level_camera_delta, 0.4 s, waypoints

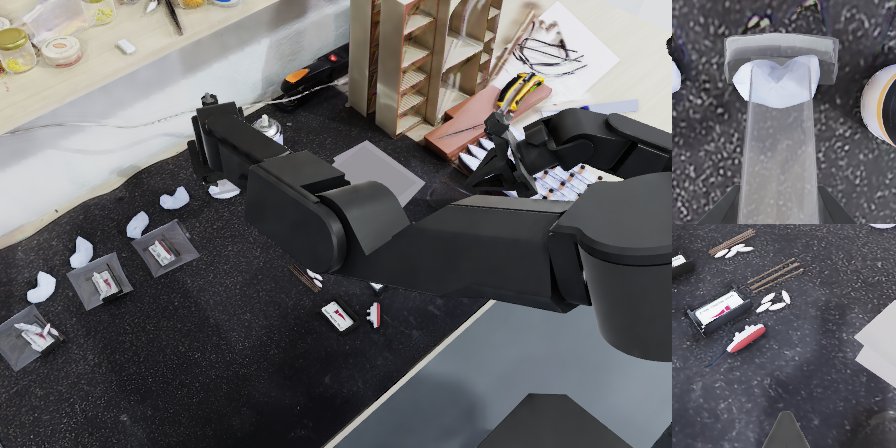R 212 791 772, -81 58 -4, -5 0 100, 0. L -186 837 834, -8 95 29, 96 -1 29, 31. Camera 920, 0 75 66, 100 0 0

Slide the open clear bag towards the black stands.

R500500500500500500500 L497495474490505498489
